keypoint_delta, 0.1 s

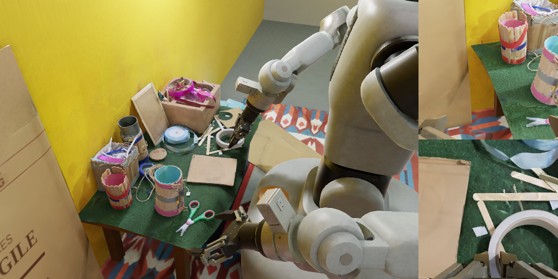R 73 760 937, -41 91 2, 4 0 100, 11. L -16 617 465, -68 56 47, 57 -1 82, 102. Camera 789, 0 62 79, 100 0 0

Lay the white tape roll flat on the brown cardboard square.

R497491497498498510497498487
